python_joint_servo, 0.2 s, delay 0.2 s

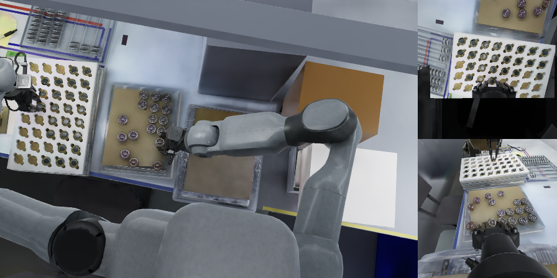R joints 19 81 -96 97 82 -23 8, 301 203 49, 0 53 -85, 100 0 1, 41. L joints 146 9 -82 -72 -11 2 57, 342 630 83, 0 0 -100, -96 -27 1, 31. Camera 114 -4 1320, 18 4 -98, 19 -98 0
right.servo_j([0.333, 1.419, -1.675, 1.696, 1.425, -0.403, 0.136])
right.gripper.move(0.041)
left.servo_j([2.547, 0.158, -1.424, -1.248, -0.192, 0.031, 0.993])
left.gripper.move(0.031)

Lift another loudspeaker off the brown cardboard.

right.servo_j([0.311, 1.413, -1.656, 1.686, 1.403, -0.417, 0.124])
right.gripper.move(0.000)
left.servo_j([2.548, 0.156, -1.423, -1.248, -0.191, 0.030, 0.991])
left.gripper.move(0.046)
